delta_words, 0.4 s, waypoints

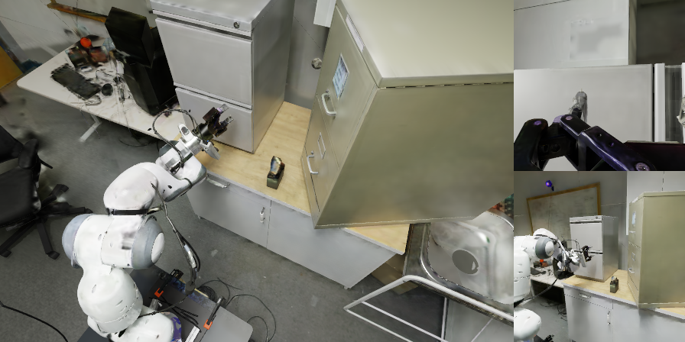R -105 739 804, 74 -29 61, 13 95 29, 82. Camera 1104, 0 82 57, 100 0 0

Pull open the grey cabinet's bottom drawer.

R left 7 down 1 away 14 ccw 3 tipright 1 close 1
